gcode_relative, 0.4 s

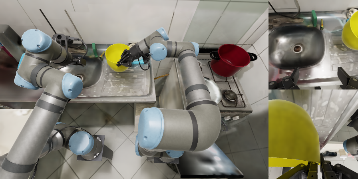R 443 77 990, -15 76 -63, -98 -19 1, 7. L 374 303 1053, 44 -1 -90, -1 -100 1, 88. Camera -100 -21 1642, 49 0 -87, 3 -100 2

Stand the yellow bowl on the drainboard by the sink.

T1 G91 G1 X1.6 Y-2.5 Z-47.6 A1.1 B0.3 C1.2 S0.0
